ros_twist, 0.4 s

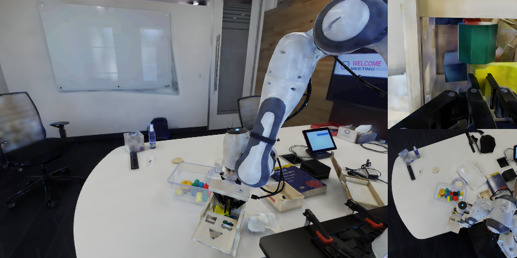R 378 297 98, 0 1 -100, 65 76 0, 13. Camera -152 611 664, 90 -28 -35, -29 -96 2

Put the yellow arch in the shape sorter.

twist: {linear: {x: 0.000, y: 0.000, z: -0.002}, angular: {x: 0.00, y: 0.00, z: 0.00}}
gripper: {position: 0.000}
